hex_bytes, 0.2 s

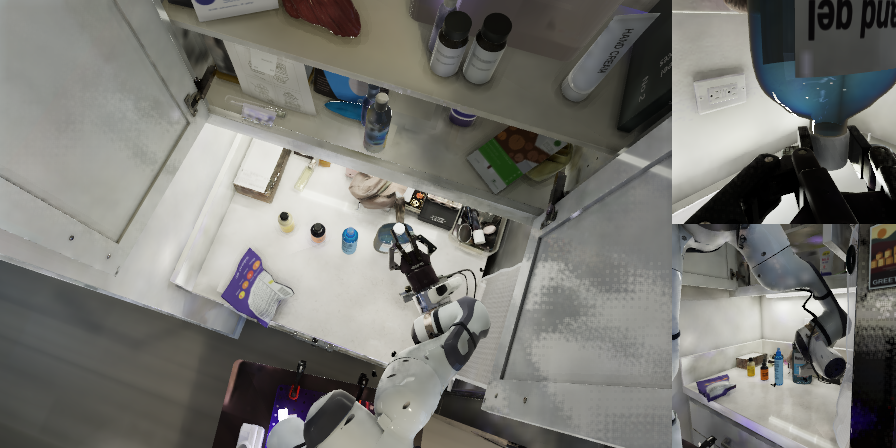R 168 1190 352, -40 -6 92, -92 4 -39, 30. Camera 1433, 0 95 30, 100 0 0

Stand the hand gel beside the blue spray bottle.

82C83A7E07F781180AFFD
